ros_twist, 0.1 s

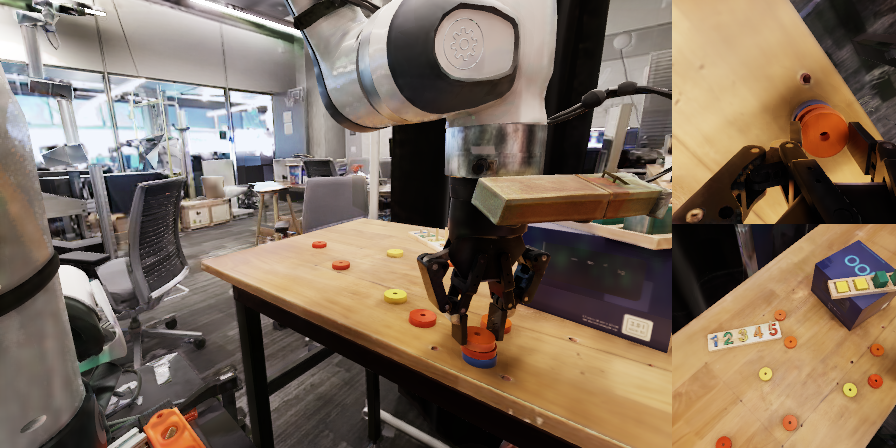R 391 -151 35, 0 0 -100, -86 52 0, 35. Camera 62 -304 232, 63 75 -21, 76 -65 -3

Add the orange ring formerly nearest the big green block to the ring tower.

twist: {linear: {x: 0.000, y: 0.000, z: 0.000}, angular: {x: 0.00, y: 0.03, z: 0.01}}
gripper: {position: 0.005}
